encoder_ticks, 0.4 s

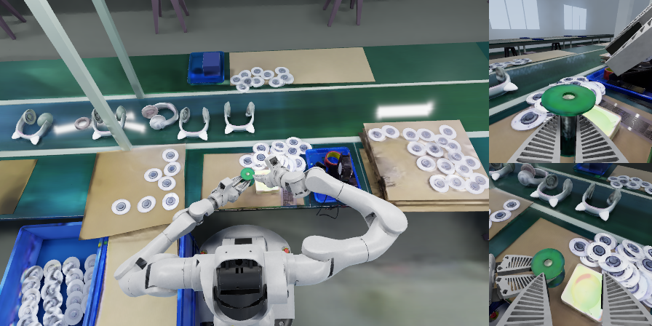R joints -15 -76 -53 -141 120 -46 -49, 506 -102 213, 59 32 -74, 50 -86 2, 82. L joints 70 47 32 -125 -39 24 1, 528 -29 119, 67 -65 -35, -70 -72 0, 21. Camera -194 -31 1414, 53 1 -85, -2 -100 -3
1874,1180,1443,441,3419,1524,1485,82,2842,2580,2414,627,1609,2326,2060,21

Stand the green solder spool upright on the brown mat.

1747,1045,1437,334,3304,1704,1495,69,2859,2571,2408,676,1623,2278,2070,16
